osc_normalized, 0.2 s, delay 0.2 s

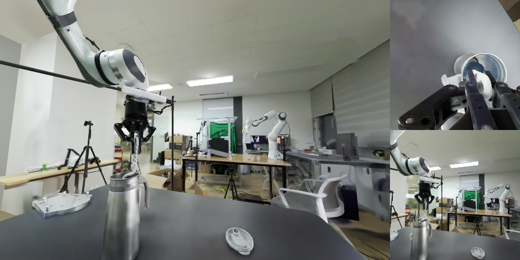R 478 72 308, -17 -25 -95, -87 49 3, 13. Camera 189 -275 343, 90 42 8, 42 -91 1

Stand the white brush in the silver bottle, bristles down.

[-0.004, 0.003, 0.001, -0.003, -0.008, -0.003, -0.09]
